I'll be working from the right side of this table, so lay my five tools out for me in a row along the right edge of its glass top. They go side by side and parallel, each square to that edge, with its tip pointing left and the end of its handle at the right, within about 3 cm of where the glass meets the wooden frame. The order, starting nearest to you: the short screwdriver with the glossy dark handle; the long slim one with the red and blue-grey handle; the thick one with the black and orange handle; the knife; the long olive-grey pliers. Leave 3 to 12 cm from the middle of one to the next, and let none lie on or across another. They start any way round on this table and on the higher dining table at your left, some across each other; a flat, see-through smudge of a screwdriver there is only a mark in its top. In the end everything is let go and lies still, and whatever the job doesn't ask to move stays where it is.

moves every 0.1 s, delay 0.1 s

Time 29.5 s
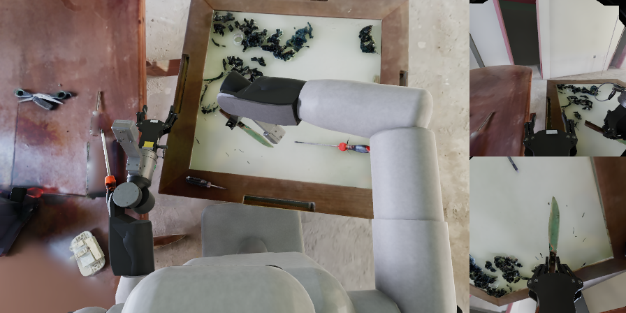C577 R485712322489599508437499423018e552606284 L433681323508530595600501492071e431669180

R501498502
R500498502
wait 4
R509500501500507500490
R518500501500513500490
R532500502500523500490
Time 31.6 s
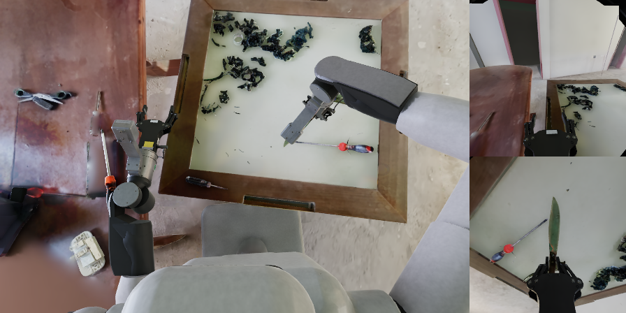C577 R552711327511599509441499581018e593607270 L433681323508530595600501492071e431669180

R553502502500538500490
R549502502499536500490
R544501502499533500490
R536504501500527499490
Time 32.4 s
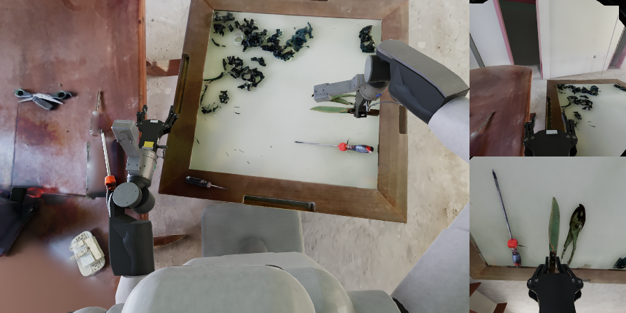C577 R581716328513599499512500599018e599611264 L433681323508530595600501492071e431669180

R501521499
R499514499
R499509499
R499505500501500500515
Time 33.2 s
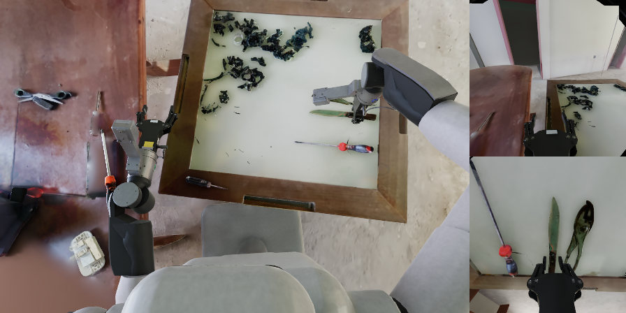C577 R581722328514599499513500599031e598615265 L433681323508530595600501492071e431669180

hold
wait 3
R500494500
R500487500
R497478499500497500500 L502500501498502501500
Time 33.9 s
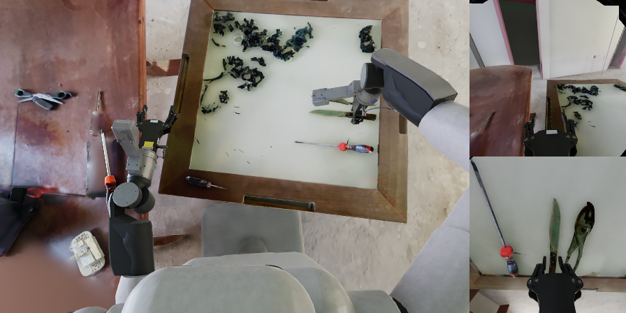C577 R581720328513599499513500599031e599613264 L433681323508530595600501492071e430669180

R493473498500495500500 L503500502495504503500
R482479495500487501500 L507497505490510508500e469500519
R473487492500480502500 L512496507486515512500
R462493487499474502500 L514492510484519517500
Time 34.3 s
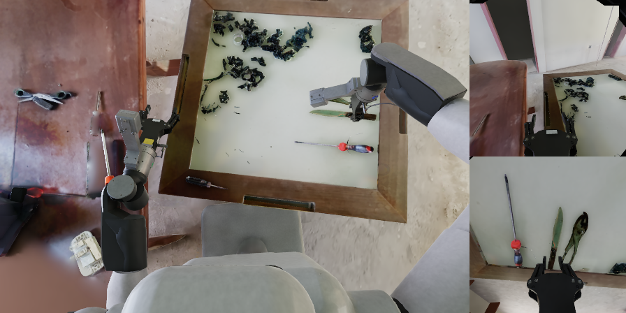C577 R572712325512599502490500599031e600609264 L437683324518550585596510474071e417667192

R457495485499470502500 L515492512482521521500
R450496482499465502506 L513490512484522524500
R447496481499463502506 L512492510485523526500
R444496480499462501505 L508494506487523528494
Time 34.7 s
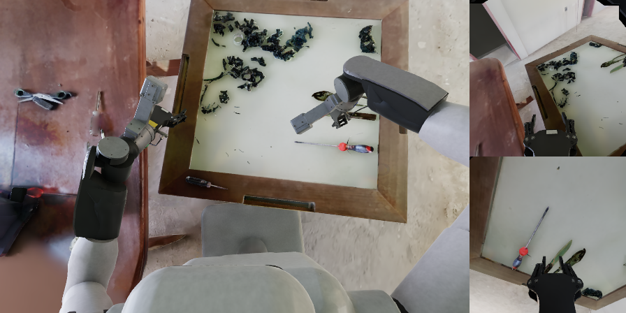C577 R554711320507600505448499586036e598607266 L444683326522573564578526443071e397658212

R444496479499462500500 L503492504491524528494
R442496477499461500500 L498493497494525525494
R443495477500460500500 L493494492495525523500
R443495475501460500505e469489519 L488496484496526520500
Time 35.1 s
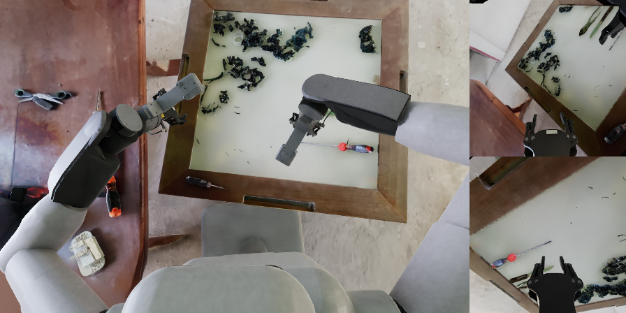C577 R530709311503600508410500544038e589605272 L445681323514587548540539417064e382637230

R442496474502461499505e465490519 L485495479498527518500
R443496474503460499505 L478496470497529515500
R442496472502460500500 L476497463496532512500
R444496470503461500500 L467497457495532511500
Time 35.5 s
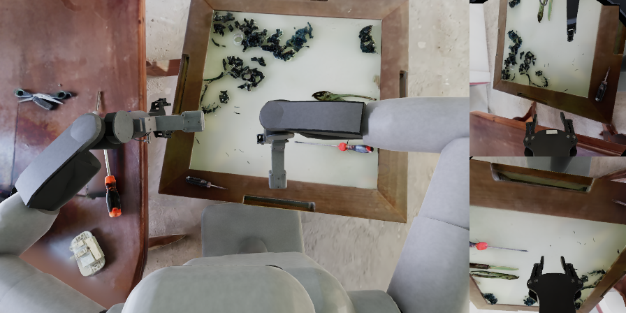C577 R506708301498599511401499487044e576602279 L438680312515591538490539409064e374621225

R444496470505461501500 L464498451494534510500
R445496469504462502500 L460497449493534509500
R447497470504464502500 L458498446492533510500
R452496473504468503500 L459498448492530510500
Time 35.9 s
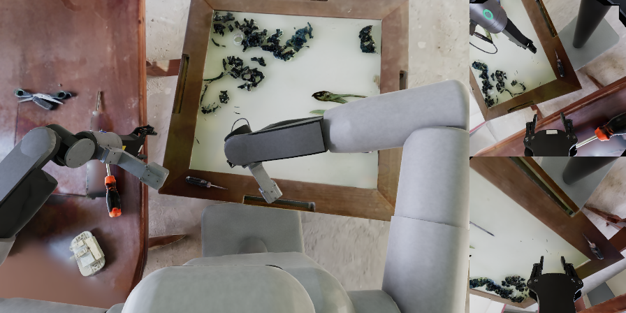C577 R483706289488598514422500437044e561602283 L423679290517597520439526425063e369607210

R456497474503470503500 L462499450492528509500
R462497477503474503500e478509501 L465499455493526509500
R465498479502477503500e481512500 L467499458494524509500
R469499479501480503500 L472499462495521508500
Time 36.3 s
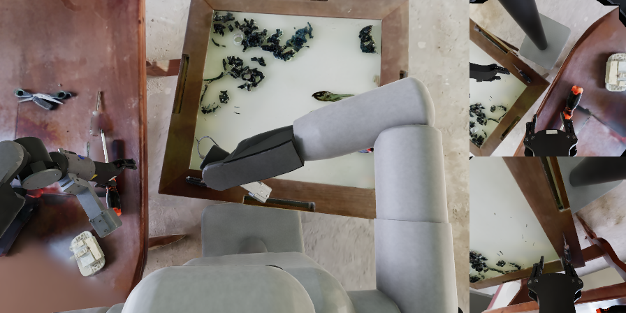C577 R465705279477597511456500410044e550603284 L407678270508600503410508457063e369596197

R473499483501482503500 L475499465496518507500
R480499487501486502500 L482500473497514506500
R486499492501490501500 L486500480498510505500
R493499496500495501500e499510500 L494500489499505502500
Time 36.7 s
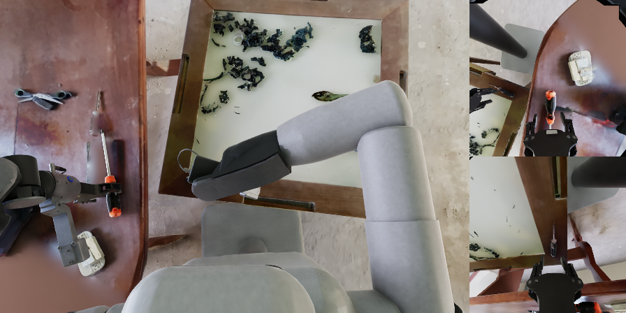C577 R458704274473596508473500404044e546605284 L400678261500600500403500474063e370591192

R498500499e503510500 L498500496
hold
hold
R501500502
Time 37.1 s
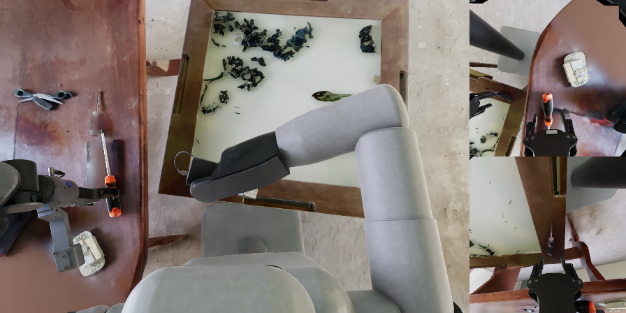C577 R457704274472596507474499404044e546607284 L400678260500600499403500475063e371590190

R501500502
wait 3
R497510502 L501506501
R495521503 L501513503500499500500
R494529500 L502520503
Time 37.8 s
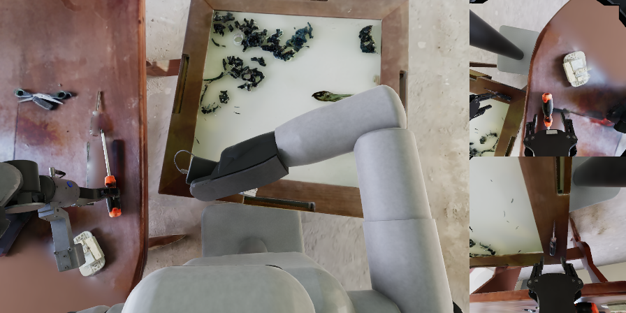C577 R456709276472596508473500404044e544611283 L400681261499600500403499475063e370591192

R493531499e492530495 L501525501
R494525498e495529495 L502523499
R494519495 L502519498
R495510496 L501513499
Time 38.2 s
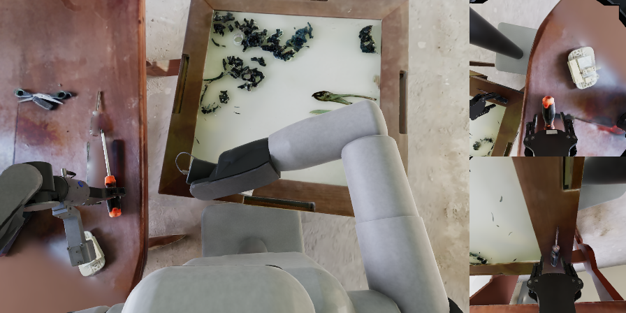C577 R454718276472596508473500404044e542618282 L400689261499600500403499475063e370593194

R497506497 L501508499
R498503498500500500460e502513497 L500504500500499500460
R499502498500500500460e504514497 L500502500500499500460
R500502497499500500470 L500501500500499500460
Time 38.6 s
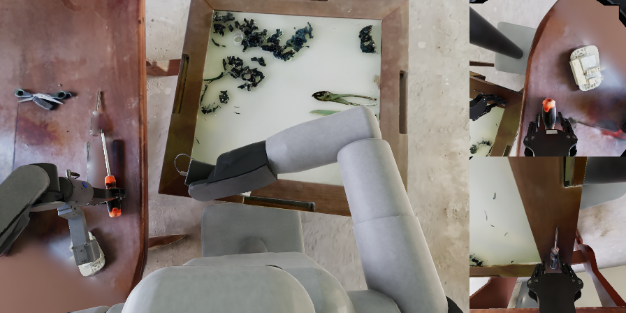C577 R453719276472596508474500404021e542622281 L400691261500600499403499474035e370594195

R500501499499500500480 L500501500500500499466
R501501499499500500480 L500501500499500500465
R501502499499500500480 L500502500499499500465
R501497499e504506499 L500497500
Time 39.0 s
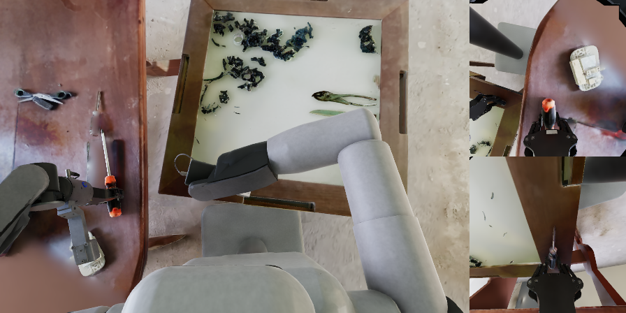C577 R453719276472596508474500404021e543623281 L400691261500600499403500474036e370594195

R501492499e505505499 L500492500
R499484499 L499484500
R498477500 L500477501e503486495
R498476502 L499477503e503485496
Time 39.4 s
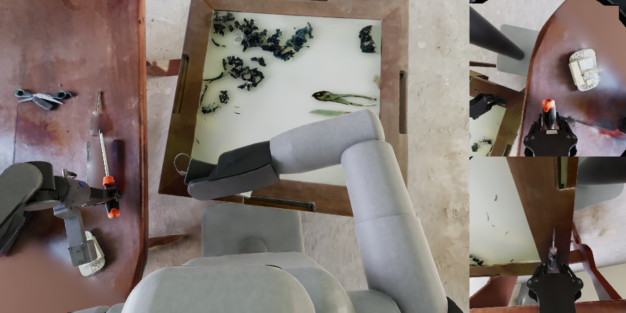C577 R453713275473596506473499404021e545622281 L401684261501600499404501473036e370591194

R498479503 L498481500
R499488502 L499490499
R499495502 L499496501
hold
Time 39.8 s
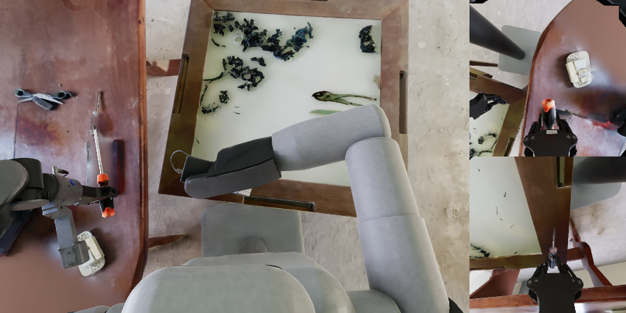C577 R453709275472596507473499404021e545620282 L400681261500600499404500473036e371589193

hold
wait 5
R509500504500506498490 L506500503501502499490
R519500508499512496490 L512500505501504497490
R532500513497521493490 L524499511501506494490
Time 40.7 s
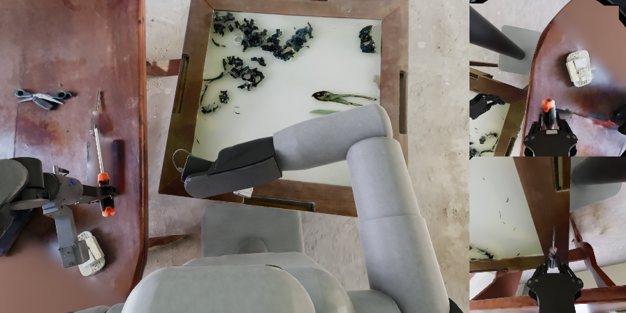C577 R457709277476597508465499406021e548620282 L402680262502600499403501476036e370591195

R544500518496529491490 L532499516502508493490
R551500522495534492490 L536500519502509492490
R556501523494536492490 L539500519502510491490
R559501522493538493490 L541501520502511492490
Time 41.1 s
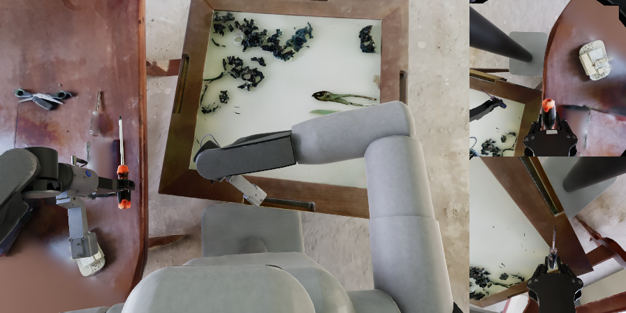C577 R478710284493600507425499433021e558617282 L417680268513599500401513489036e369601202

R559500521492539495490e539483497 L542502520501511493490
R561501518493539497490e543480494 L543503521501511493490
R563500520496538497490 L543505522501510494490
R563501514496539498490 L544508521500510496490
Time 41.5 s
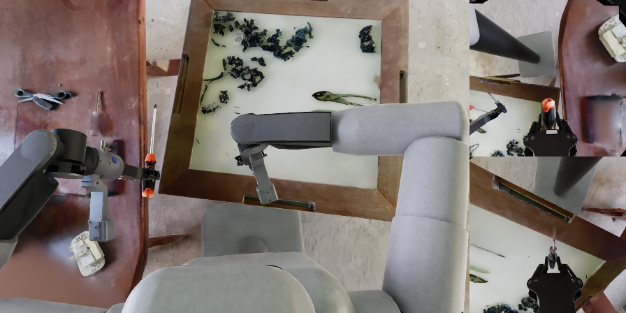C577 R506710291500600497400499493021e578612277 L436683276522598497403522506036e371615219

R563502511497540499490 L544509521500511498490
R563502507500540500490e551489471 L542511523501512500490
R563502504502540500490e549488467 L542514522501511501490
R564500501504539498490 L543517520501511502490
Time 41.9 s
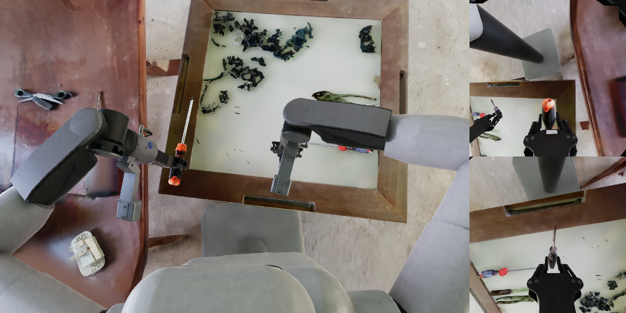C577 R531710294499600499413500550021e597610265 L453689285521598494405522521036e380622238

R562501499504540497490 L542519520501511504490
R560502494505539495490 L541521519501511505490
R560502493505538493490 L541522520502511506490
R556502490504536492490 L539522518503510507490
